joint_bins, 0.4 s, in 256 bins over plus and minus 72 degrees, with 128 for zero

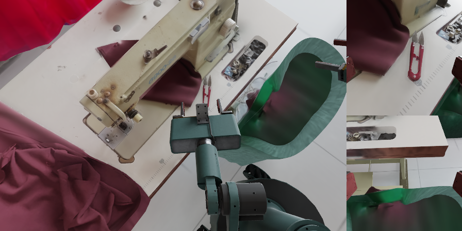R joints 68 -85 70 132 -20 -61 -157, 318 -415 83, 78 0 -63, -2 -100 -3, 86. L joints -93 -117 138 -87 13 55 -3, 490 -73 63, 52 -62 -58, -71 -70 11, 86. Camera 412 127 687, 18 -20 -96, -75 -66 0

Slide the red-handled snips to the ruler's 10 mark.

128 128 128 128 128 128 128 255 102 123 133 154 113 144 128 255
